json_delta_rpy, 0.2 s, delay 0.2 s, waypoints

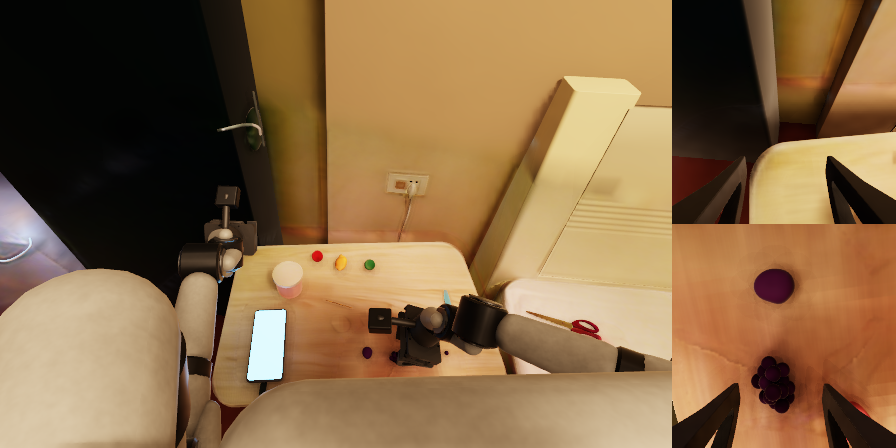R 343 -82 31, 4 31 -95, 99 -13 0, 52. L 586 262 136, 81 -6 -58, -7 -100 0, 49. Base. Camera 62 61 702, 69 -2 -72, -2 -100 0

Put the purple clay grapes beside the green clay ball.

{"right": {"position": {"x": -0.8, "y": 3.2, "z": -9.0}, "rotation": {"roll": 0.1, "pitch": 0.0, "yaw": 0.0}}, "left": {"position": {"x": 0.1, "y": 0.0, "z": 0.1}, "rotation": {"roll": 0.0, "pitch": 0.2, "yaw": -0.5}, "grip": 0.56}, "base": {"forward": -0.3, "left": 0.1, "turn_left": 0.0}}
